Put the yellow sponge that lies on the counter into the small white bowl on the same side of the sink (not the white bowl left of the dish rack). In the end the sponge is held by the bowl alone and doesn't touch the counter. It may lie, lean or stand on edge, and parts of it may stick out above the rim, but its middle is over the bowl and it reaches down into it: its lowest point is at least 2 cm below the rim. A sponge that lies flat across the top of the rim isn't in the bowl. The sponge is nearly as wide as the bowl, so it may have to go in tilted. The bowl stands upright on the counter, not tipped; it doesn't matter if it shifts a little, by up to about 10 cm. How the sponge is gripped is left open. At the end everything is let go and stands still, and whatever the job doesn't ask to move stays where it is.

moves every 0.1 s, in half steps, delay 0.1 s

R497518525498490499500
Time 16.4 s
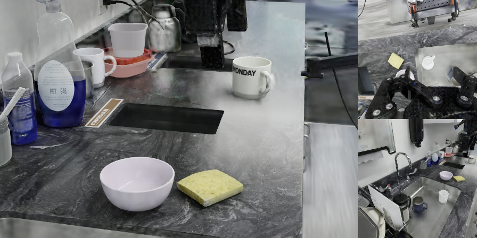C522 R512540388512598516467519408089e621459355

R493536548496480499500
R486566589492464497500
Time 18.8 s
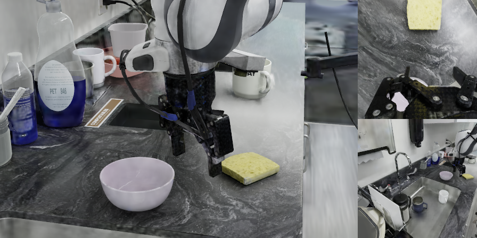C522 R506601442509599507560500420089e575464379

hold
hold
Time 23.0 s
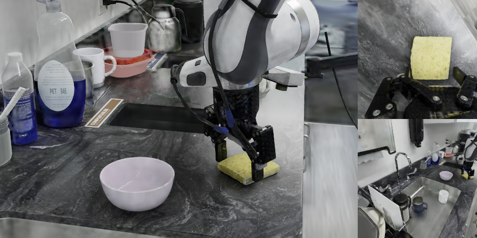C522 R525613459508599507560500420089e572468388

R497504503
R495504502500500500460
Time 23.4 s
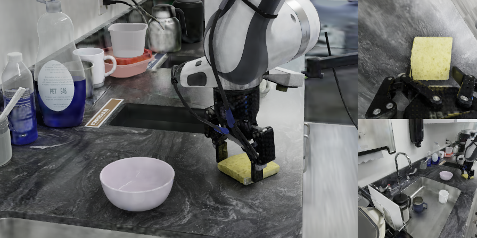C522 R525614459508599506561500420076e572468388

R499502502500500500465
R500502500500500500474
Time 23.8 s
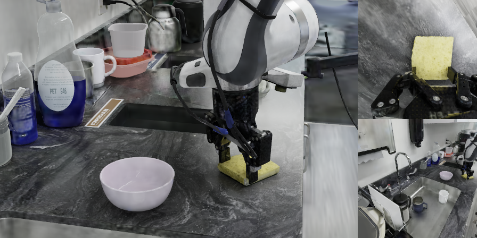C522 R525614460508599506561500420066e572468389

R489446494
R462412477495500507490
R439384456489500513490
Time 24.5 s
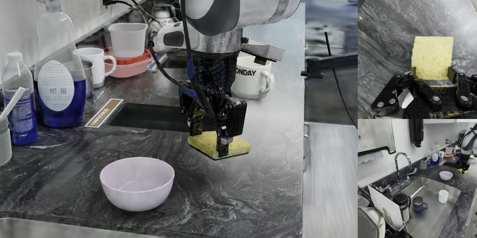C522 R506596452492600497560502420066e578464383

R381450413467498537490
R379462417468498535490
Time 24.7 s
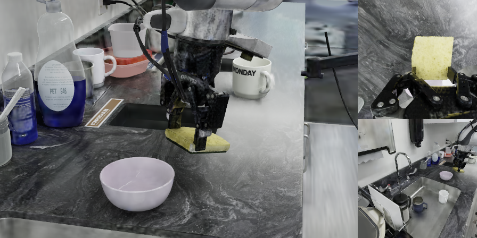C522 R496592446481598489559502420066e578464382

R388476427473498528490
R396488434476496523490
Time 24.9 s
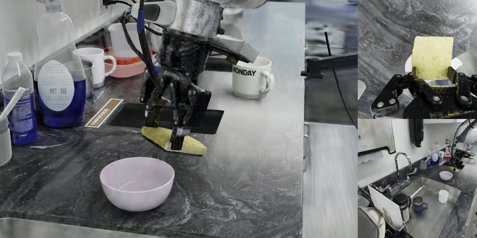C522 R487589440472594482559502419066e577464382

R420498451484496515490
R439504463488498508490
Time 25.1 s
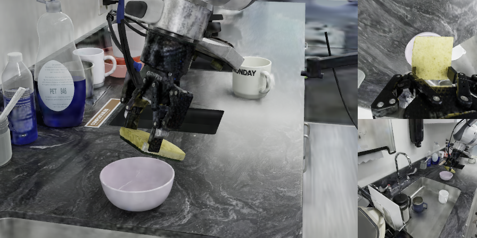C522 R480589435467592478559502420066e575465382

R465504479492498504490
R483500487
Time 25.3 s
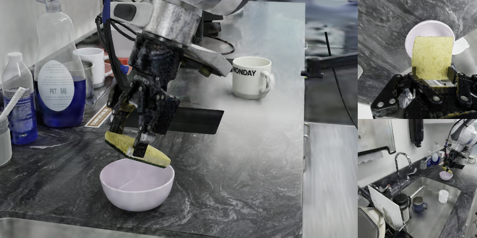C522 R476590433466591476560501420066e573466383

R494498493
R500496494
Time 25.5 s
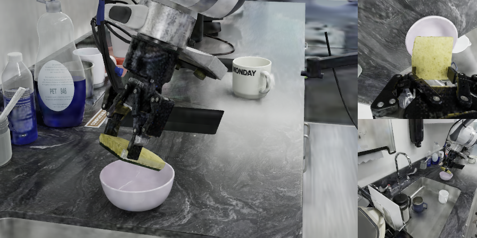C522 R475590433466591476560501420066e572466383

R501494492
R503494492
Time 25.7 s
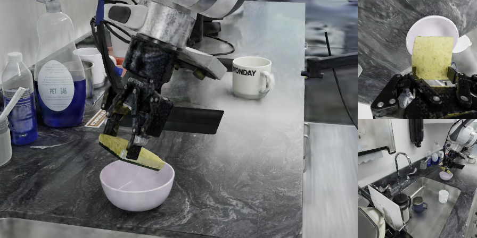C522 R475590434466591476560501420066e572466383

R503494492
R502496494
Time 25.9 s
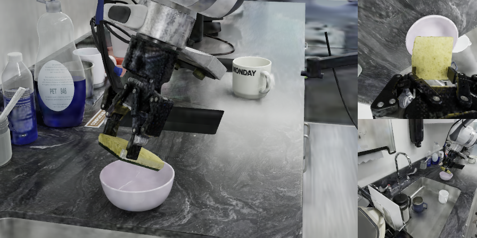C522 R475590433466591475560501420066e572466383

R503496497
R503498499
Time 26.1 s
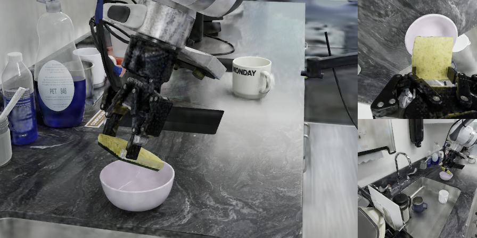C522 R475590433466591475560500420066e572466383

R504498500
R504498500
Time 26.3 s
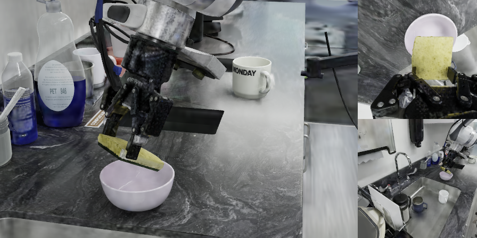C522 R475589433466590474560500420066e572466383

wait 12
R501522496
R502542494
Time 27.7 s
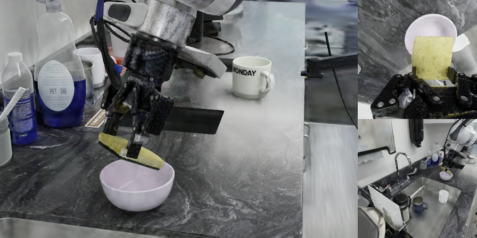C522 R476589433466590474560500420066e572466383

R499556497
R493566502
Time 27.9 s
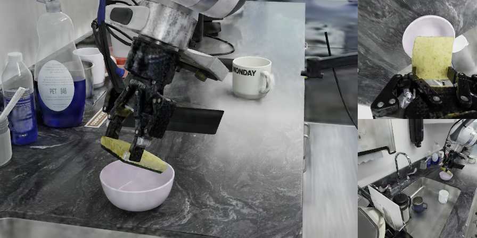C522 R477591432466590474561499421066e572466383

R487560506
R485552507
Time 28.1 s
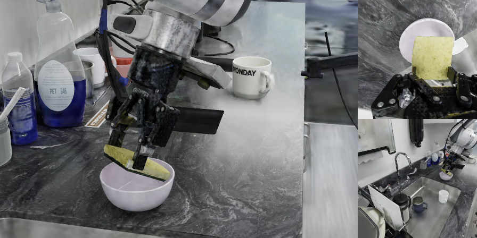C522 R478595431467590473561499421066e571467384

R483538506
R483526506
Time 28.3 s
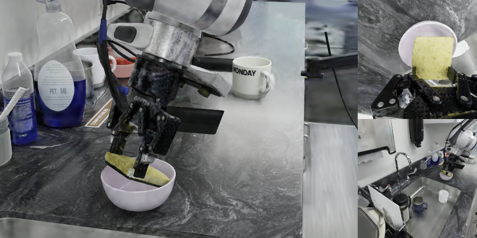C522 R478598431467591473561499421066e570468385

R483518506
R483514506
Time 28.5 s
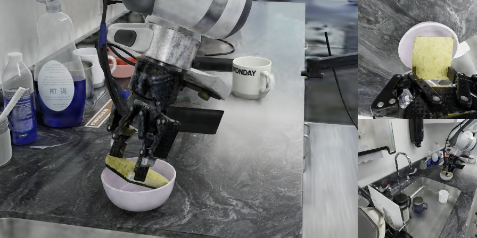C522 R478598431467591473561499421066e569468385

R483514506
R483514505
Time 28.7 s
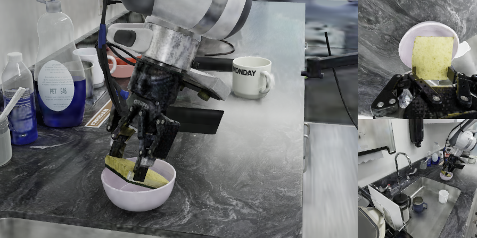C522 R477598431467591474561500420066e569469385

R487512506
R491506507
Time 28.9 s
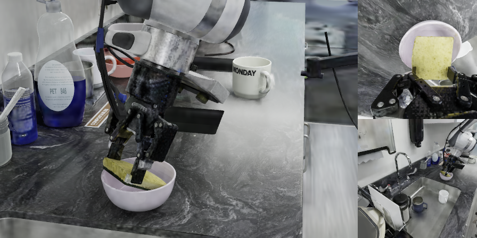C522 R476600431466591475560500420066e568469385

R493502506
R496498505
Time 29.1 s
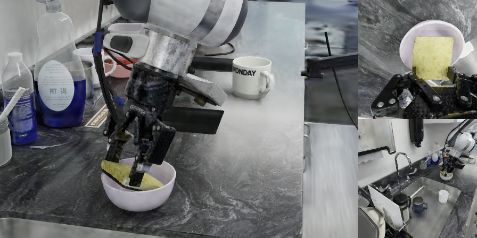C522 R476600432466591475560500420066e567469386

R499496504
R500496500
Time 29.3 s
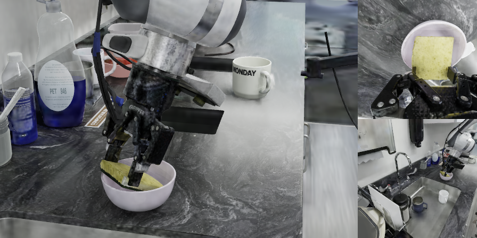C522 R475600432466591475560500420066e567470386

hold
R501498496
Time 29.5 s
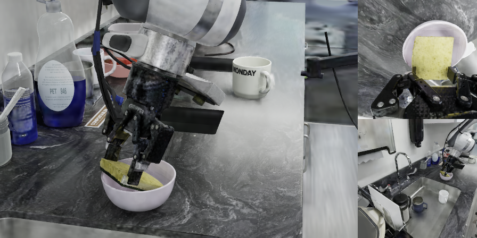C522 R475600432466591475560501420066e567470386

R501498496
R503498497
R503498497
hold
R503498497
R503498497
R503498497498500499523
R503498499498500499523
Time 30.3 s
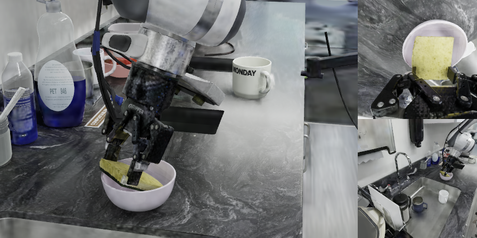C522 R475600432466591475560500420066e567470386

R504494500500500500523
R504492501500500500515
